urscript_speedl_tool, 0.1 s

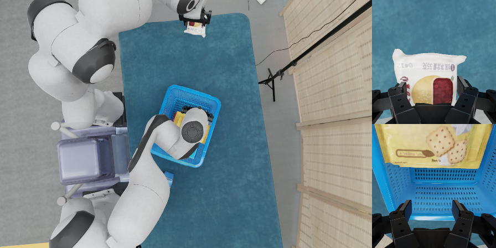R 55 979 150, 11 93 35, -95 0 30, 60. L 39 943 534, 3 100 -9, -99 4 16, 66. Camera 1136, 0 100 9, 100 0 0

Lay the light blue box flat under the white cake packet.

speedl(in_tool([0.103, 0.044, -0.072, -0.22, 0.24, -1.30]), a=5) # right
rq_move(27) # right
speedl(in_tool([0.000, 0.000, 0.000, 0.00, 0.00, 0.00]), a=5) # left
rq_move(57) # left
